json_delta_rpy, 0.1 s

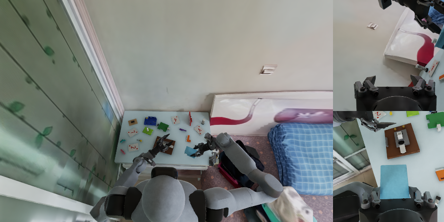R 403 -181 102, 2 61 -79, 91 -33 -23, 63. L 482 -16 181, 67 -74 10, -24 -35 -91, 79. Camera -103 -24 1396, 56 3 -83, 3 -100 -2

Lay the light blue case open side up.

{"right": {"position": {"x": -3.4, "y": 1.2, "z": 12.7}, "rotation": {"roll": 2.3, "pitch": 2.3, "yaw": 0.5}, "grip": 0.54}, "left": {"position": {"x": -1.4, "y": -5.7, "z": 0.0}, "rotation": {"roll": 1.4, "pitch": -2.3, "yaw": -1.1}}}
